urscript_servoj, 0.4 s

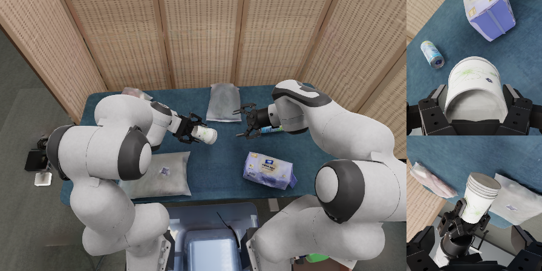R joints 34 -18 -39 -149 59 123 -22, 432 -120 269, 13 83 -54, -88 -15 -45, 85. L joints 17 2 -27 -142 -72 127 135, 446 28 180, 3 -78 -62, -71 42 -56, 62. Camera -165 14 1121, 54 0 -84, 0 -100 -1
servoj([0.6006, -0.3115, -0.6859, -2.6056, 1.0321, 2.1529, -0.3843]) # right
rq_move(0) # right
servoj([0.2984, 0.0419, -0.4704, -2.4857, -1.2621, 2.2240, 2.3577]) # left
rq_move(68) # left

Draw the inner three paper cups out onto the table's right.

servoj([0.6661, 0.1407, -0.7850, -2.4112, 1.4212, 1.6594, -0.8313]) # right
servoj([0.3999, 0.0728, -0.3595, -2.4898, -1.4007, 1.8491, 2.5650]) # left
rq_move(69) # left
